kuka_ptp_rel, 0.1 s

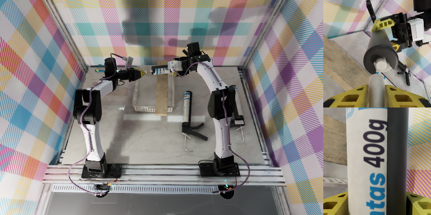R joints 14 130 125 -45 -27 -85, 549 -92 193, 44 57 -69, 79 12 60, 49. L joints -6 121 85 18 68 -18, 502 95 209, 25 -96 -13, -76 -27 59, 16. Camera -189 -9 980, 51 0 -86, -1 -100 -1

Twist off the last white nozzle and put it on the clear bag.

R: GRIP(6.0)
L: PTP_REL {A1 0.21, A2 -0.12, A3 -0.08, A4 -0.21, A5 0.22, A6 0.23}
L: GRIP(0.0)
